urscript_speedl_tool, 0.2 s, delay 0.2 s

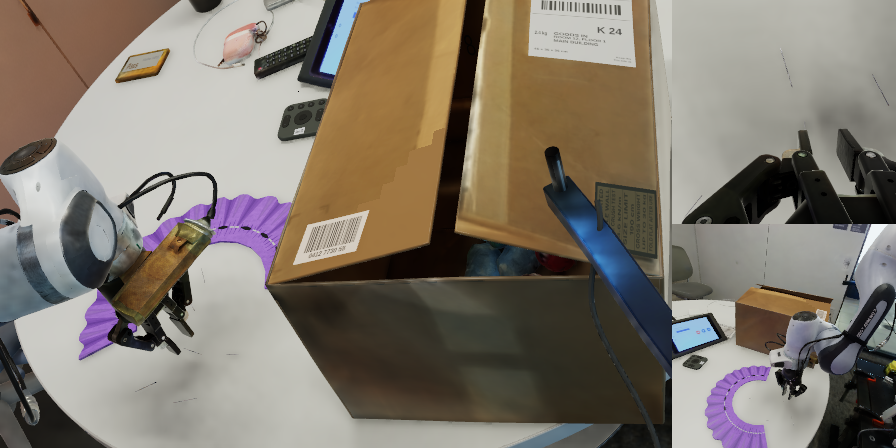R -541 819 707, 0 100 -2, -58 -2 -81, 26. Camera 871, -26 67 69, 93 36 0

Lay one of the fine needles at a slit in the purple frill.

speedl(in_tool([0.000, -0.001, 0.003, -0.01, 0.01, -0.01]), a=5)
rq_move(177)
